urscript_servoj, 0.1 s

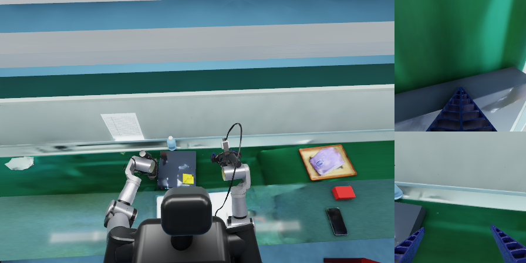R joints -27 -11 -8 -115 -13 81 -93, 533 -225 218, 79 11 -60, 15 -99 1, 103. L joints -45 24 -16 -67 35 75 -14, 514 172 41, 30 -12 -95, 95 -6 31, 0. Camera -139 -49 1429, 56 -2 -83, -5 -100 0
servoj([-0.4754, -0.1844, -0.1437, -2.0032, -0.2355, 1.4140, -1.6194]) # right
rq_move(0) # right
servoj([-0.7770, 0.4200, -0.2790, -1.1767, 0.6076, 1.3158, -0.2491]) # left
rq_move(255) # left

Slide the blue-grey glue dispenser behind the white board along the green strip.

servoj([-0.7647, 0.3894, -0.2941, -1.2302, 0.5804, 1.3222, -0.2994]) # left
